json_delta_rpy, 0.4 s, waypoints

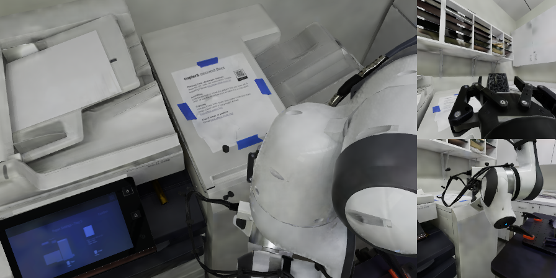R 442 20 143, 73 -58 38, -62 -79 -1, 88. Camera 146 343 785, 48 -23 -85, -43 -90 0

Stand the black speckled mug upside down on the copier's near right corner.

{"arm": {"position": {"x": -10.0, "y": 0.5, "z": 10.6}, "rotation": {"roll": -0.2, "pitch": 0.5, "yaw": -1.3}}}
